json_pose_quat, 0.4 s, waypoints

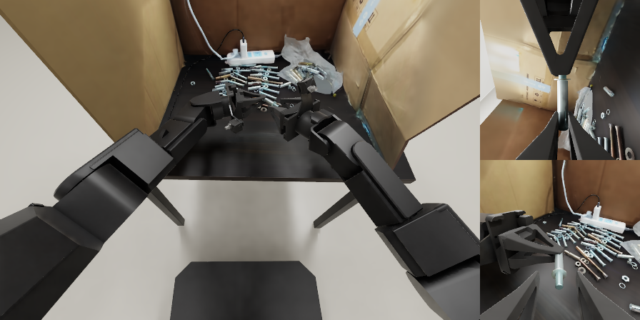R 613 -74 148, 79 56 -25, 58 -81 0, 39. L 655 -37 131, 20 -98 7, -21 -11 -97, 10. Base. Camera 220 25 555, 50 0 -87, -1 -100 0
{"right": {"position": [0.613, -0.074, 0.148], "rotation": [0.188, -0.753, -0.241, -0.582], "gripper": 0.039}, "left": {"position": [0.655, -0.037, 0.131], "rotation": [0.010, 0.149, -0.666, 0.731], "gripper": 0.010}, "base": [0.000, 0.000, 0.000]}

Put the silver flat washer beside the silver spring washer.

{"right": {"position": [0.618, -0.071, 0.147], "gripper": 0.040}, "left": {"position": [0.656, -0.038, 0.134], "rotation": [0.010, 0.149, -0.665, 0.732], "gripper": 0.000}}
